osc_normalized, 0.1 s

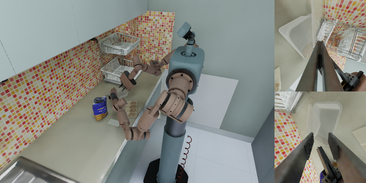R 535 -121 122, 56 -16 -81, -76 29 -58, 33. L 572 -70 102, 46 -86 -23, 32 -8 94, 0. Camera -70 995 951, 31 -76 -56, -93 -38 0

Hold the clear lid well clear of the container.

[0.005, -0.017, -0.022, -0.002, -0.058, 0.003, 0.21, 0.000, 0.000, 0.000, 0.000, 0.000, 0.000, 1.00]
